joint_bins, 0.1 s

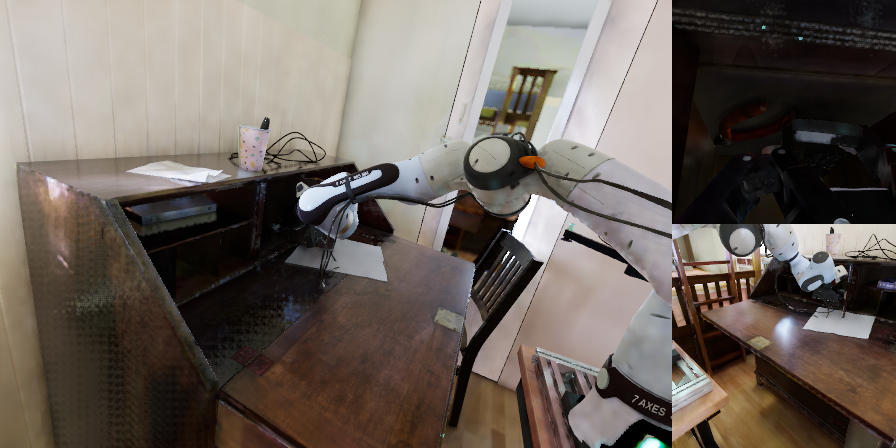R joints -35 69 32 -68 3 177 -42, 877 -221 32, 74 7 -67, -9 100 0, 50. Camera 353 587 434, 32 -89 -33, -91 -39 16

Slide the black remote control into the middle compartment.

128 128 128 129 128 128 128 29
